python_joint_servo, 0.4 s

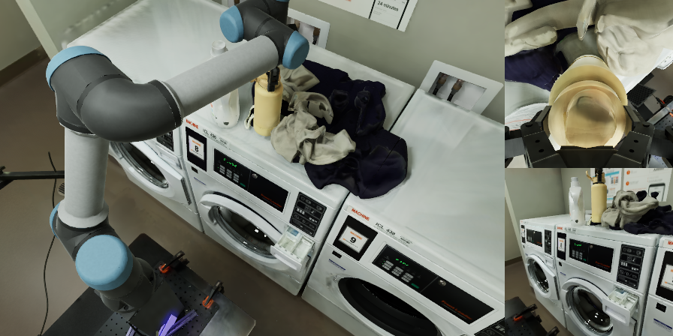R joints -192 -64 70 -94 -90 33, 684 -5 259, -2 0 -100, -71 -71 1, 66. Camera -24 -442 1017, 45 32 -83, 58 -82 0
arm.servo_j([-3.346, -1.118, 1.216, -1.648, -1.572, 0.581])
arm.gripper.move(0.066)

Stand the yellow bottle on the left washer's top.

arm.servo_j([-3.346, -1.128, 1.159, -1.592, -1.572, 0.580])
arm.gripper.move(0.050)
